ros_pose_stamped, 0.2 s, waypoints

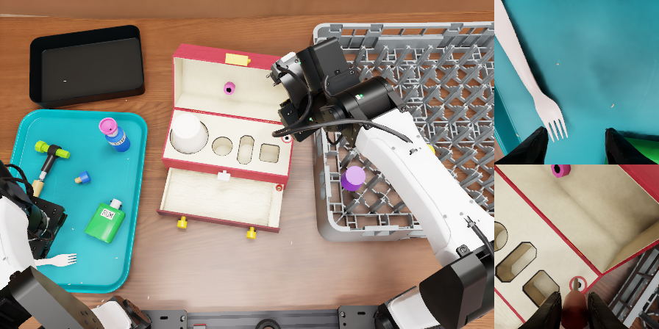R 377 -58 213, 40 29 -87, 58 -82 -1, 15. L 179 423 81, -3 14 -99, 94 -33 -7, 36. Camera 32 36 907, 33 -1 -94, -2 -100 1
right_pose: {position: {x: 0.3768, y: -0.0579, z: 0.2132}, orientation: {x: -0.921, y: -0.293, z: -0.243, w: 0.081}}
right_gripper: {position: 0.0148}
left_pose: {position: {x: 0.1789, y: 0.4234, z: 0.0806}, orientation: {x: -0.814, y: -0.577, z: -0.029, w: 0.065}}
left_gripper: {position: 0.0357}

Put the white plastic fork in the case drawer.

right_gripper: {position: 0.0086}
left_pose: {position: {x: 0.1442, y: 0.4673, z: 0.0765}, orientation: {x: -0.720, y: -0.694, z: 0.003, w: 0.002}}
left_gripper: {position: 0.0351}
